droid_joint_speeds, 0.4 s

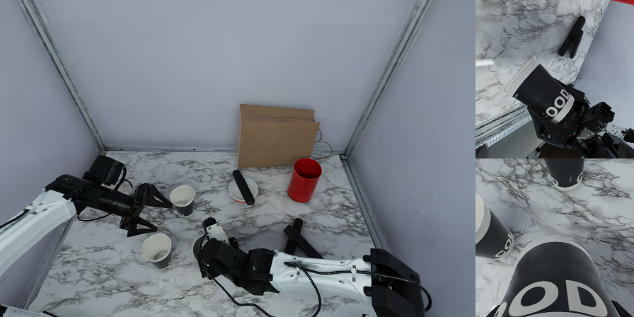R joints 72 104 72 -17 23 36, 213 30 136, 57 46 -68, 50 -85 -16, 71. L joints -18 86 73 -53 52 -50, 268 169 233, 0 -82 -57, 33 -54 78, 93. Camera -88 -29 853, 68 -2 -73, -1 -100 2

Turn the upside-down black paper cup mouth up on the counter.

[0.14, 0.35, 0.10, 1.04, 0.87, 0.25, 0.25, -0.02, -0.11, -0.22, 0.34, 0.07, -0.47, 0.00]
